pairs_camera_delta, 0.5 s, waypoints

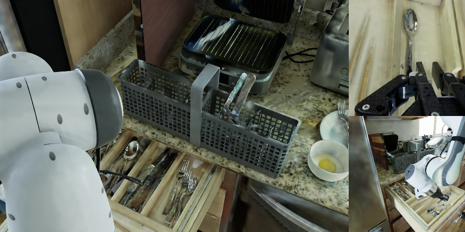R -210 330 989, 52 82 24, -44 50 -74, 18. Camera 871, 0 -68 -74

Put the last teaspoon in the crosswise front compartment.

position x=+1 y=-27 z=-29 rotation rx=+1.0 ry=+1.0 rz=+0.6 grip=-1
